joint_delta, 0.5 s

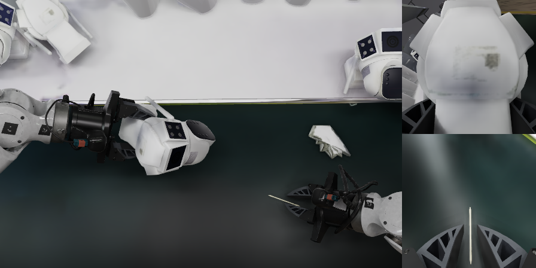R joints -104 -13 51 -106 29 -2 24, 251 -206 4, 24 65 -72, 94 -35 0, 17. L joints 52 -31 -26 -86 -12 -44 -43, 372 103 133, 1 -90 -44, -73 29 -62, 65. Camera 144 1 836, 31 0 -95, 0 -100 0

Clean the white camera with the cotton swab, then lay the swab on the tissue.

R505481495516488500505498 L500500500500500500500459
